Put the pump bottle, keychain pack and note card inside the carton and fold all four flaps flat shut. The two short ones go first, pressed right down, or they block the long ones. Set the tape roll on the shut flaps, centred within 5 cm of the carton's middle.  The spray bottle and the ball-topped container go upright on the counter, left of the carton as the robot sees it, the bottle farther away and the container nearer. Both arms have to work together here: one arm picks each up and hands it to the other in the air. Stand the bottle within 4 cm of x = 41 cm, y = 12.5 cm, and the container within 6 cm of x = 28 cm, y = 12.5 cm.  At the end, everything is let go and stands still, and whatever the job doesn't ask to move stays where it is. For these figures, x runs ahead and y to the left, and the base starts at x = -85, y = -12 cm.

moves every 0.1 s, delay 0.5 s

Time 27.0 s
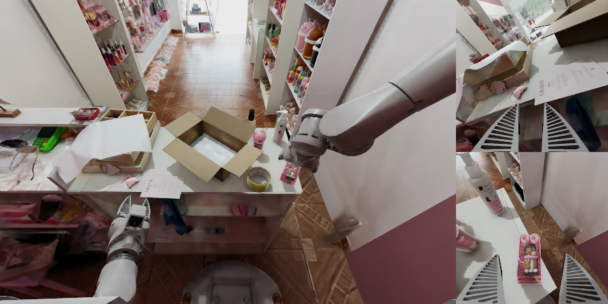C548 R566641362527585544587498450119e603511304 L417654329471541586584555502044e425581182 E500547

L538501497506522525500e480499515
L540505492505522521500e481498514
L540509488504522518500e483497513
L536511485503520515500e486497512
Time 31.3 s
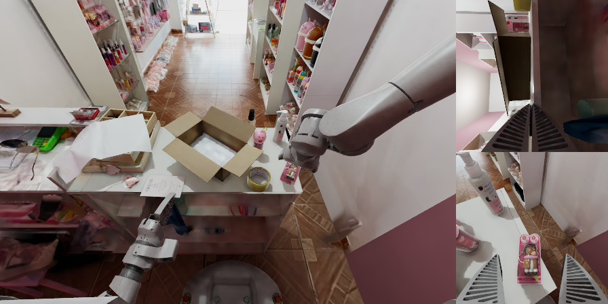C548 R566641362527585544587498450119e603511304 L447656336521508597498600492001e406586203 E500547

L496486498
L496485498
L496486498
L496486498
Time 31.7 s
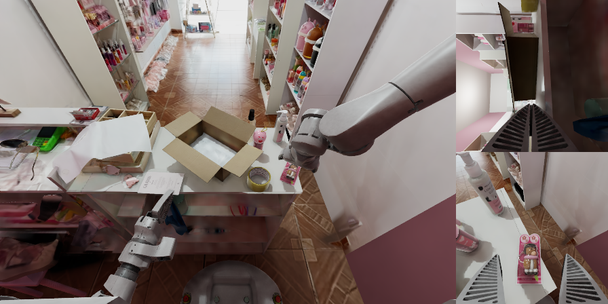C548 R566641362527585544587498450119e603511304 L447651336521508597498600492001e404583200 E500547

L496487498
L497486498
L497486499
L497486499
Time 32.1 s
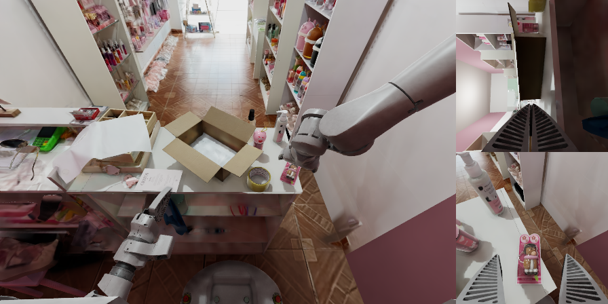C548 R566641362527585544587498450119e603511304 L446644335521508597498600493001e403579197 E500547

L497486500
L498486500
L498485499
L498485499
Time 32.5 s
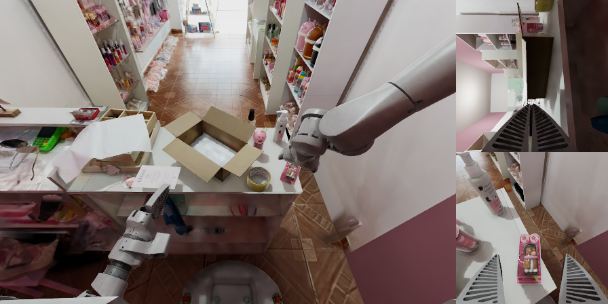C548 R566641362527585544587498450119e603511304 L446639335521508597498600493001e401576195 E500547

L498486499
L498486500
L498486500
L498492499
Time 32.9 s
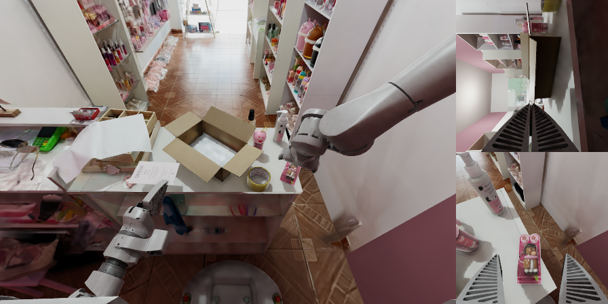C548 R566641362527585544587498450119e603511304 L446633335521508597498600493001e400572193 E500547

L498498499
L498500500
L498500501
L498500501
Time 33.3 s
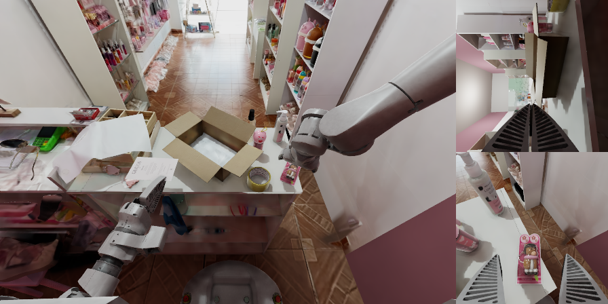C548 R566641362527585544587498450119e603511304 L446627335521508597498600493001e399569191 E500547

hold
hold
hold
hold
L501499503e498501503
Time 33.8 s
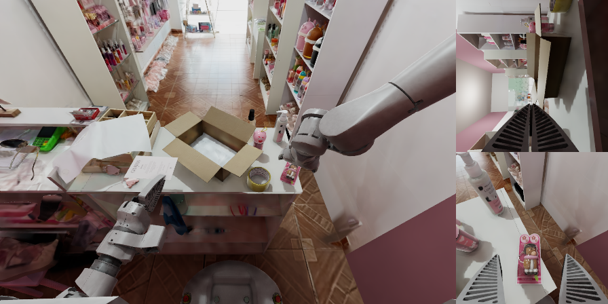C548 R566641362527585544587498450119e603511304 L446626335521508597498600492001e399568191 E500547

L507498513499502498500e496505510
L516495526499504497500e493512520
L525490539499505497500e490517531
L533485548498507497500e488519541
L538479554498509498500e486518549
L544475555497511499500e484515557
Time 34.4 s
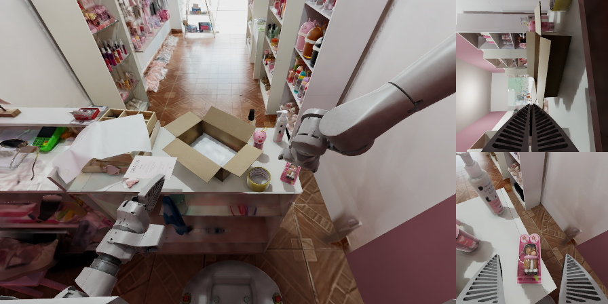C548 R566641362527585544587498450119e603511304 L445626336521509597498600491001e398569192 E500547

L547472553496512500500e484509562
L547468548496513503500e484501565
L544467542495514506500e484493566
L539469535495513509500e485485564
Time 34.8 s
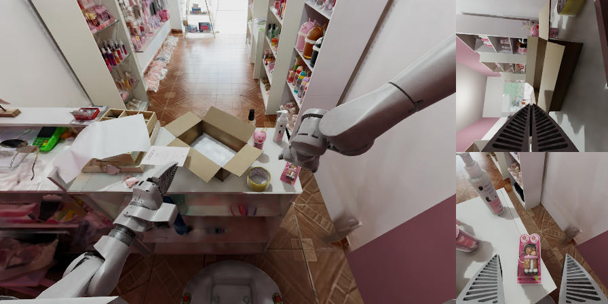C548 R566641362527585544587498450119e603511304 L456624350529513595502599486001e394574204 E500547

L532471527495512511500e487478559
L521473520494511512500e488472552
L511476515494509513500e489469544
L504479510495507514500e491468536
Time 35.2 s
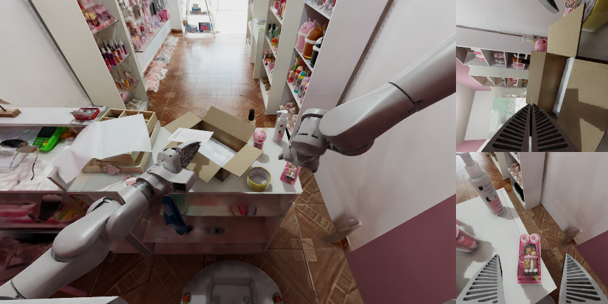C548 R566641362527585544587498450119e603511304 L474617368544522587498597476001e389576227 E500547

L498482507496505513500e493469528
L493484505497504510500e494473520
L492488503498502508500e496479513
L495493502499501505500e498487508
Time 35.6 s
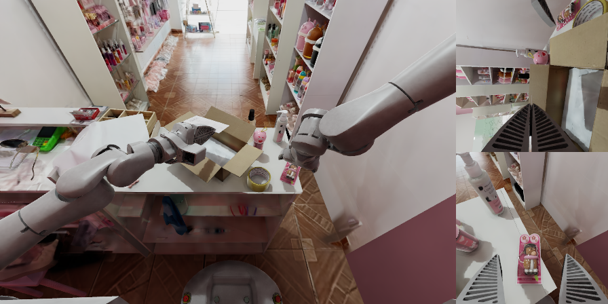C548 R566641362527585544587498450119e603511304 L486610376553539575480592466001e384568249 E500547

L499495502e499495504
L499497501
hold
hold
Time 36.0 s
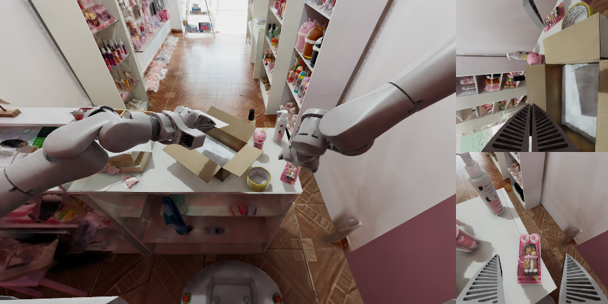C548 R566641362527585544587498450119e603511304 L485606377550553568464585461001e381558259 E500547

hold
hold
L500502502499500500500e501501503
L499507506495499500500e503502510
